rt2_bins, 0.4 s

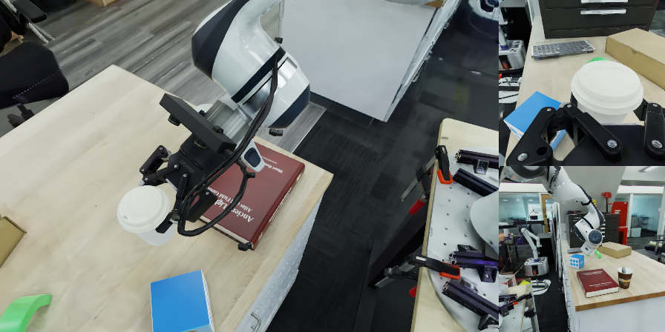R 632 343 187, 35 86 -38, 93 -37 1, 70. Camera 375 510 659, 24 -55 -80, -91 -40 0

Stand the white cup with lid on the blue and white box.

0 99 163 125 129 129 166 52
